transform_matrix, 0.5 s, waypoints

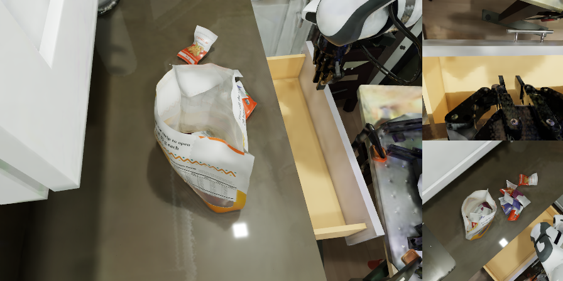R 279 -282 14, -3 13 -99, -20 97 13, 23. Camera 533 227 630, 3 -45 -89, -100 -7 0
matrix: -0.980 -0.198 -0.028 0.279 -0.200 0.971 0.127 -0.282 0.002 0.130 -0.992 0.014; gripper: 0.023

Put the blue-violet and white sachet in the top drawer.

matrix: -0.943 -0.284 0.176 0.376 -0.257 0.953 0.161 -0.247 -0.214 0.106 -0.971 0.115; gripper: 0.037
